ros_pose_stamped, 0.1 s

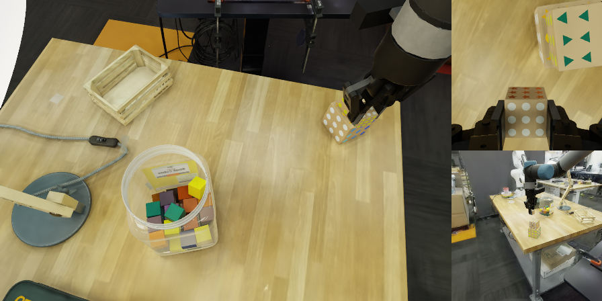R 594 120 164, -1 0 -100, -28 96 1, 28. Camera 865 -112 557, -45 0 -89, 1 100 0
pose: {position: {x: 0.5942, y: 0.1202, z: 0.1637}, orientation: {x: 0.140, y: -0.990, z: -0.003, w: 0.003}}
gripper: {position: 0.0276}

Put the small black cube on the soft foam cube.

pose: {position: {x: 0.5735, y: 0.1303, z: 0.1821}, orientation: {x: 0.162, y: -0.987, z: -0.002, w: 0.004}}
gripper: {position: 0.0000}
